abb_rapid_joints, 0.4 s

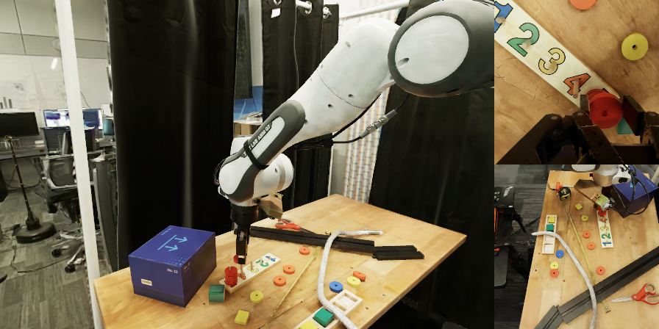R joints 6 31 -6 -107 9 140 -46, 649 14 96, 3 3 -100, -65 76 1, 35. Camera 143 480 537, 70 -67 -24, -70 -71 -2
MoveAbsJ [6.4,30.8,-6.2,-107.0,8.6,139.5,-45.6], vmax, fine, tool0;
g_MoveTo 35.1;

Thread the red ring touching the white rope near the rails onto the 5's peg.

MoveAbsJ [7.9,35.0,-5.9,-101.3,6.0,136.7,-48.0], vmax, fine, tool0;
g_MoveTo 24.9;
